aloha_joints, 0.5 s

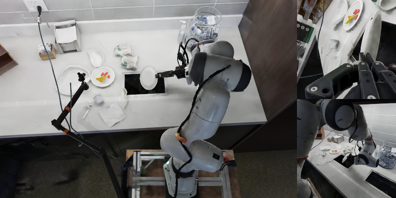R joints -25 31 12 -123 66 105 89, 502 119 102, 0 95 -31, 47 -28 -84, 5. Camera -231 168 1257, 45 0 -89, 1 -100 0
[-0.432, 0.536, 0.211, -2.151, 1.155, 1.841, 1.553, 0.06]

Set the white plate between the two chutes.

[-0.426, 0.564, 0.196, -2.124, 1.148, 1.809, 1.557, 0.00]
